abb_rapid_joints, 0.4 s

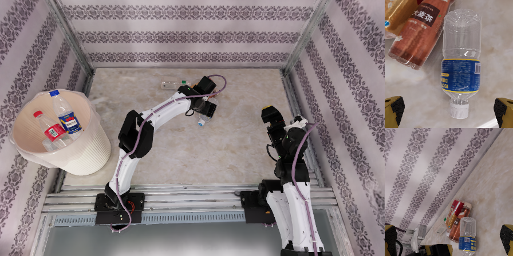R joints -1 25 29 -14 -5 60, 258 -297 263, 98 6 -18, -12 -50 -85, 93. L joints -45 124 109 -47 -8 -15, 401 -50 121, 44 -22 -87, -45 -89 0, 80. Camera -181 25 950, 49 -3 -87, -3 -100 2
T_ROB_R: MoveAbsJ [-1.5,24.7,29.1,-14.3,-5.4,59.6], vmax, fine, tool0;
T_ROB_R: g_MoveTo 92.8;
T_ROB_L: MoveAbsJ [-44.5,123.8,109.5,-46.8,-7.8,-15.1], vmax, fine, tool0;
T_ROB_L: g_MoveTo 79.8;

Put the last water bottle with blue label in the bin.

T_ROB_L: MoveAbsJ [-45.6,127.3,112.3,-47.5,-7.7,-14.5], vmax, fine, tool0;
T_ROB_L: g_MoveTo 79.3;
